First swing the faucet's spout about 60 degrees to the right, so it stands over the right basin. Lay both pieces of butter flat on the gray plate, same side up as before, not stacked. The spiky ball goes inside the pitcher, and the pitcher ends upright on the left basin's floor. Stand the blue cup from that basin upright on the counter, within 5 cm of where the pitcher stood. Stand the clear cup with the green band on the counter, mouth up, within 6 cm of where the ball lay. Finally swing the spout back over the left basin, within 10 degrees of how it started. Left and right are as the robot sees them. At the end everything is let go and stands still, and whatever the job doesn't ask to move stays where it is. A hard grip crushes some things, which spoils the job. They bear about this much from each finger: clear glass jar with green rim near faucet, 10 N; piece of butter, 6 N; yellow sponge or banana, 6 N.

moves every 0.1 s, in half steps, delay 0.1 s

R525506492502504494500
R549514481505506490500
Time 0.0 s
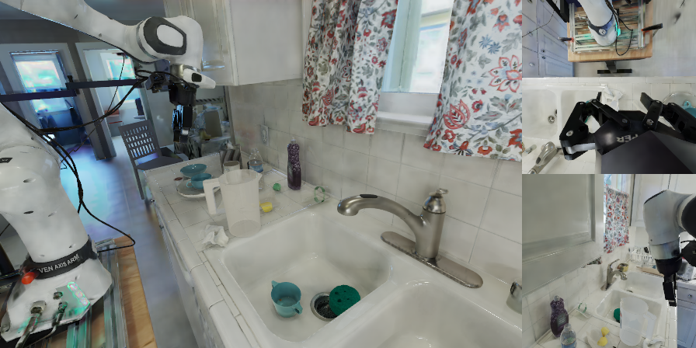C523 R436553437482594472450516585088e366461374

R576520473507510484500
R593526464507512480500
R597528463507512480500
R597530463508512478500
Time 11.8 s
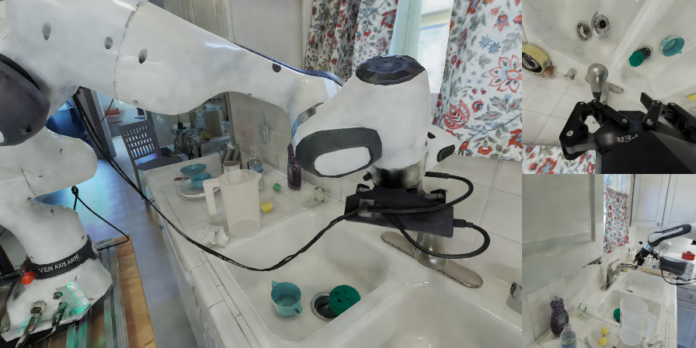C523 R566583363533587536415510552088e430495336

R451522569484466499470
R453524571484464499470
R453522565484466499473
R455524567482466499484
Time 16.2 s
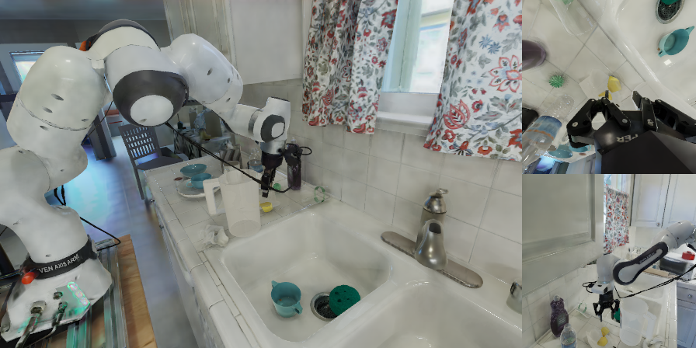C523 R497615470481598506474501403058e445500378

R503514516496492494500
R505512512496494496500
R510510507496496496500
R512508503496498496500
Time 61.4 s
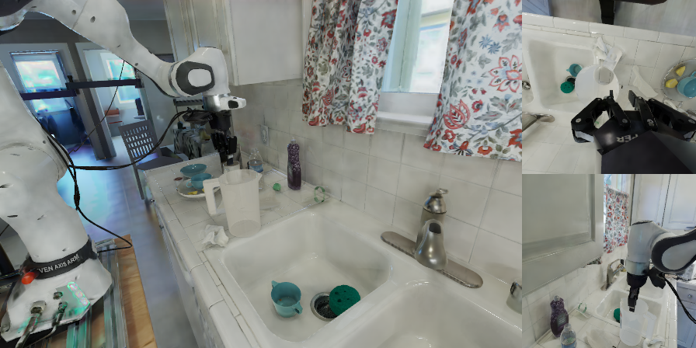C523 R466576457503600497440504580040e383461386

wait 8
R502522500
R504540500500502502500
R504556500
R508560501500504498500
R512558501500504496500
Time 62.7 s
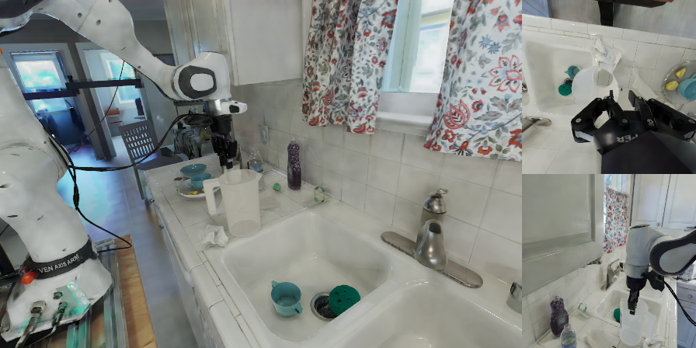C523 R465581457499600497440502580040e386462387

R512550499500504494500
R510540497501504492500
R510532495501502492500
R509528493501502492500
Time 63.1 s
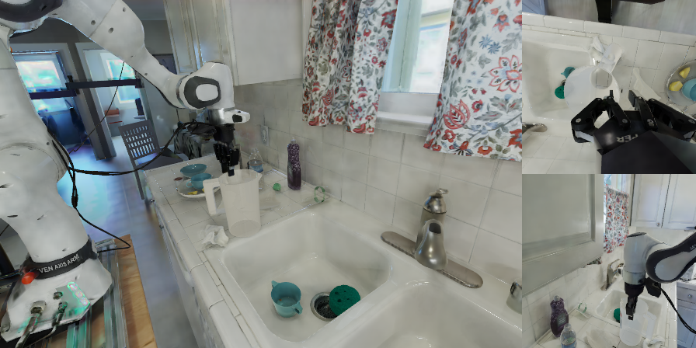C523 R466587458498600497441502581040e391463389

R509526493501502492500
R509528493501502490500
R509526493501502490500
R507522492501500492500
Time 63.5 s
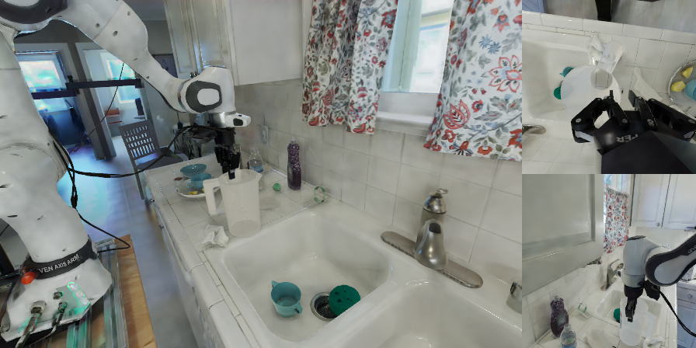C523 R466590458498600497442502581040e392463389

R507516492501500492500
R507510492501500492500
R509508493501500490500
R509506493501500490500
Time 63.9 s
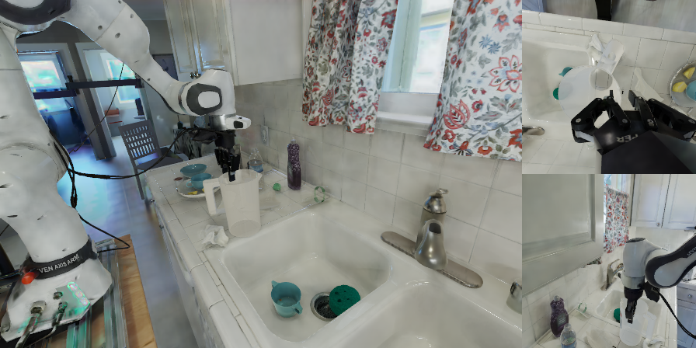C523 R466591458498600497442502581040e393464390

R507506492501500492500
R503506492500502494500
R501502492
R500498494
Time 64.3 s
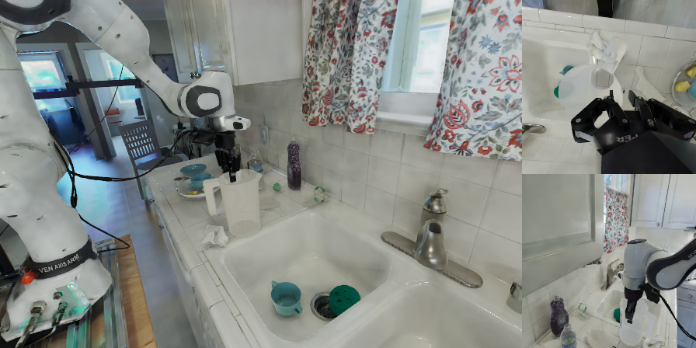C523 R467593457501600497442503581040e393464390

R500496496
R500494496
R500494498
R500496498
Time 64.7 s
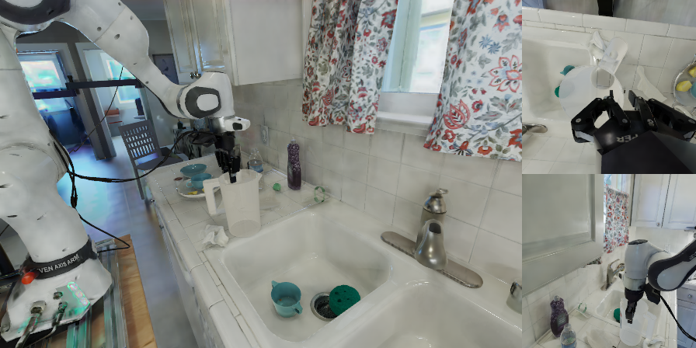C523 R467592457501600497442503582040e393464390

hold
hold
hold
hold
R500500500500500500460
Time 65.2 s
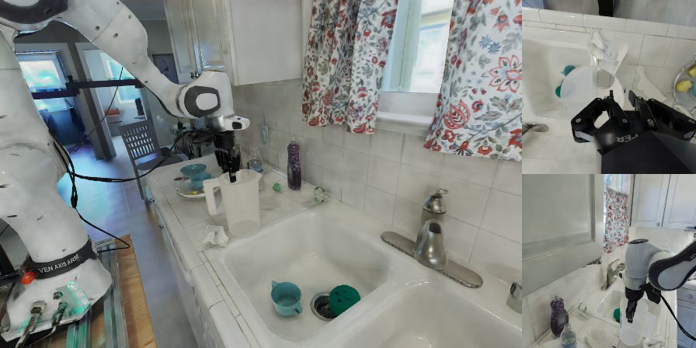C523 R467592457502600497442504582040e392463389

R500500500500500500460
R500500500500500500463
R500500500500500500474
R500500500500500500484
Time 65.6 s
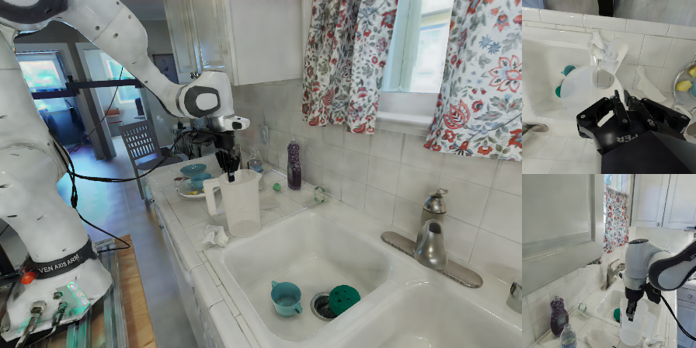C523 R467592457502600497442504582006e392463389

R500500500500500500494
hold
hold
hold
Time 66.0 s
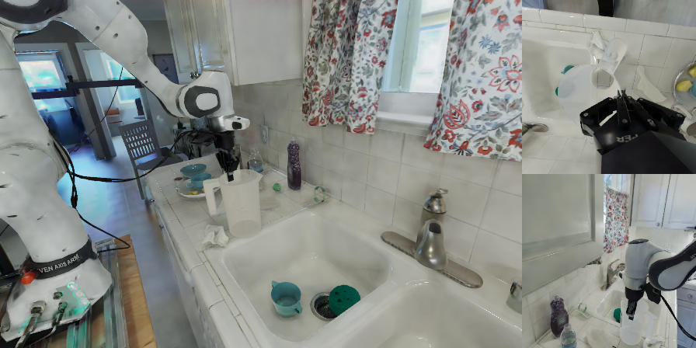C523 R467592457502600497442504582002e392463389

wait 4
R500484500
R498470500
R498454500
R496442500
R494450500
R494462502
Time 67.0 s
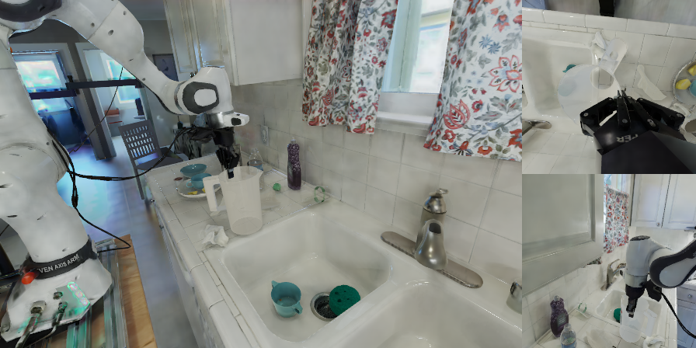C523 R468587456504600497443505582002e390463388

R494476504
R492486505500498506498
R495492508500496506498
R497494508
